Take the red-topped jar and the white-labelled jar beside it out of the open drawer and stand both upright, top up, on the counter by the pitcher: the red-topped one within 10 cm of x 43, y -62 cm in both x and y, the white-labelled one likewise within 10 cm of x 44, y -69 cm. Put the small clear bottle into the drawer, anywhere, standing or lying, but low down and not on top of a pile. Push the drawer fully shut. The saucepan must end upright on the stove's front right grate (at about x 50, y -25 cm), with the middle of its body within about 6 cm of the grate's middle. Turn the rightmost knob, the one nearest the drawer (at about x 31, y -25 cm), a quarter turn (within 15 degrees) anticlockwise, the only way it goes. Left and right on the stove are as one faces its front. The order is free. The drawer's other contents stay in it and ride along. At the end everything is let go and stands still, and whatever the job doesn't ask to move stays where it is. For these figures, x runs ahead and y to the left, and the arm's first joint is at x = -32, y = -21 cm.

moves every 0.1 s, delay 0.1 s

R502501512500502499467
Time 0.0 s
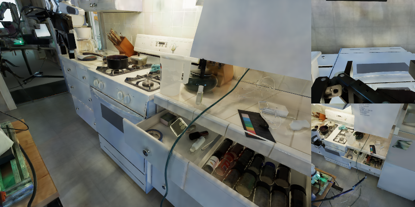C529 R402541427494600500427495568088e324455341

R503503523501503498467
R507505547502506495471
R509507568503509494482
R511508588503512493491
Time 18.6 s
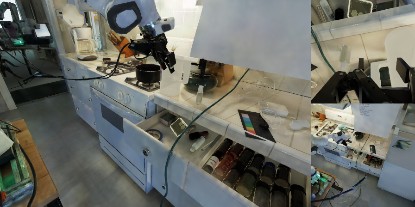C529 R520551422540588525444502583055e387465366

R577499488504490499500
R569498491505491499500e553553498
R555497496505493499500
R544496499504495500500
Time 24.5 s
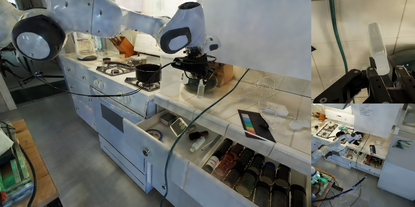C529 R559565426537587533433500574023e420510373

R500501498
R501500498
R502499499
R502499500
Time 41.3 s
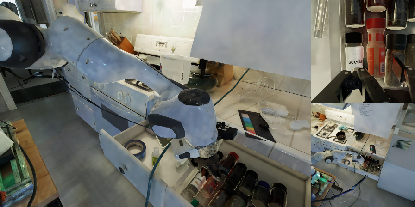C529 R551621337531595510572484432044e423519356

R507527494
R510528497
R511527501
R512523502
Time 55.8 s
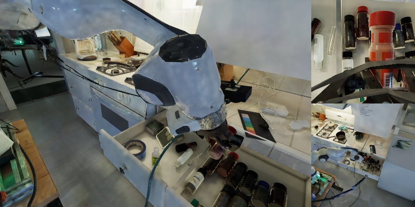C529 R551580337547582531570486430037e413492350

R482462575524498480490
R483477584524498479490
R484489587524498478490
R485494587523498478490
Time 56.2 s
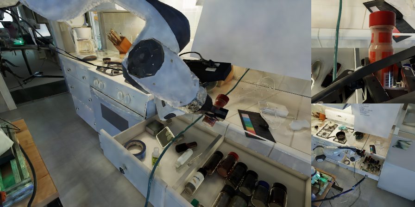C529 R550568359563559552569490428037e406483348

R488494585523499478490
R492492582524499478490
R496492582525498477490
R498491582526498476490e518527495
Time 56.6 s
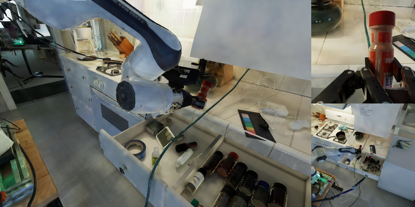C529 R547568388572529563567493426037e406483347

R501493576525499476490e523534497
R502495571524499478490
R503501562520499482490
R505506555517499485490
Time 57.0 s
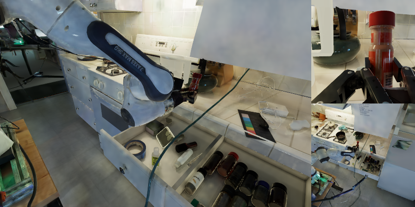C529 R546568412574497568567496426037e412492347

R509515541513500489490
R512522532510500491490
R513525522507501494490
R513524516505501496490
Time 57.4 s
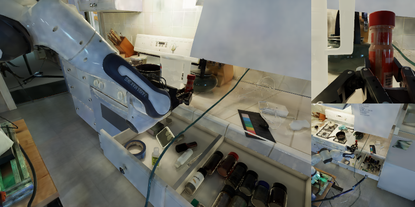C529 R545576425572483567568498427037e418504349

R512517509504501497490
R511510506503500497490
R509505503503500497490
R507505503502499498490
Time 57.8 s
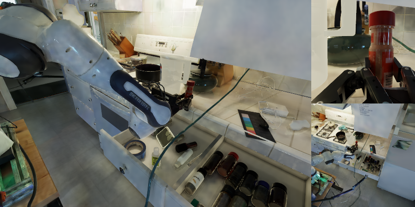C529 R547583428573481566567498426037e421512351

R505504503
R503504503
R502503504
R501503504
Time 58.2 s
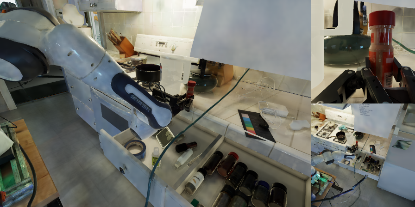C529 R548584427573479565566498425036e422514351

R501503503
R501503503
R500503503
R500503503
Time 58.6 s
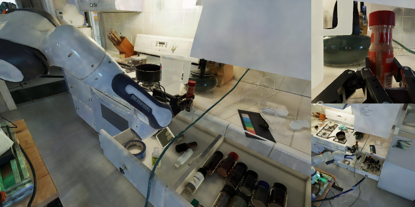C529 R549584428573479565566498425036e422515351

R499503502
R499503502
R498503501
R498503501
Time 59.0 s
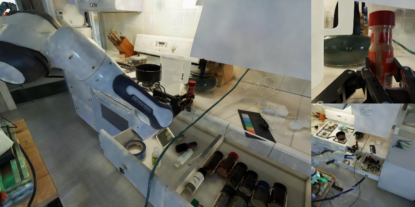C529 R549584428572478566567497426036e422516351

R498503501
R498503501
R498503501
R498503501
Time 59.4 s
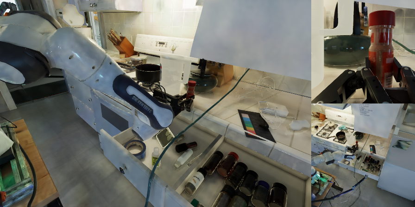C529 R549584428572478566567498426036e422516351

R498503501
R498503501
R498503500499500500524
R499503500499500500524
R499502500499500500524
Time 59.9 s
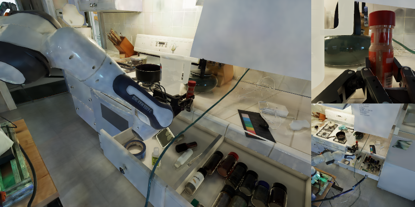C529 R548584428572478566568498426040e422516351

R500498499500501500516
R500498500500501500506
R500498500
R500498500
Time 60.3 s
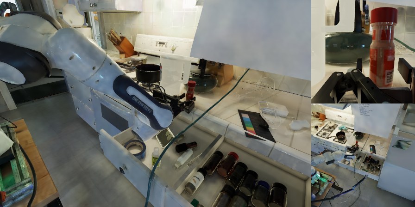C529 R548585428571479567568498427060e422516351

R500498500
R500498500
R500498500
R500498500
R500498500
R492495492
R483492485
R474487473499501501500
R466481462498501502500
R470472449491500508500
R477461440485500513500
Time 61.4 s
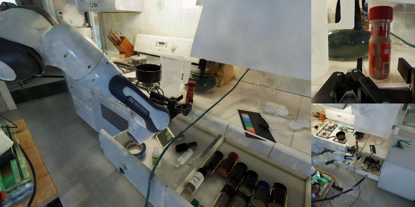C529 R544587423572482567568500427060e420511348

R487450431477499521500
R492443427471499526500
R495444423468499529500
R497450424467500529500
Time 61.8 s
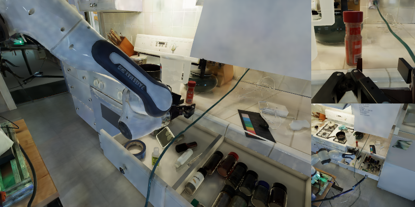C529 R543582403571513569570498428060e413494344

R496463447477501521500
R499479452478502519500
R499492469485502514500
R503500461482501516500
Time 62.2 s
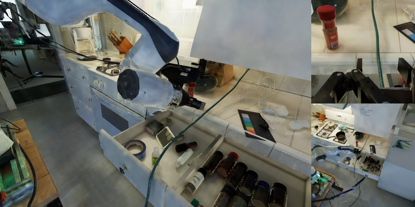C529 R543573384564548560570495429060e405481349

R506496468486501512500
R513494456481502515500
R512490468486502511500
R516492457481501516500
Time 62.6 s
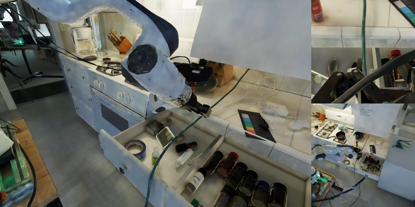C529 R544576370555569547570492429060e405481353

R516504454479500520500
R517516444476500524500
R516533452479500523500
R515547463482500521500
